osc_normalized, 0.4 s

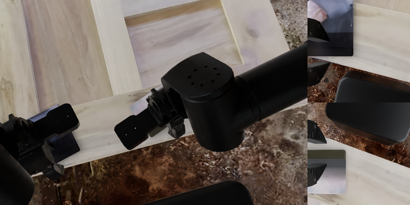R 326 -26 20, 0 1 -100, 93 36 0, 42. L 304 255 20, 0 0 -100, -97 -25 0, 43. Camera 163 48 797, 27 -7 -96, -25 -97 0

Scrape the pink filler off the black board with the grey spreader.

[0.003, 0.003, -0.011, 0.000, 0.000, 0.000, 1.00, 0.000, 0.001, -0.010, 0.003, 0.003, 0.011, 1.00]
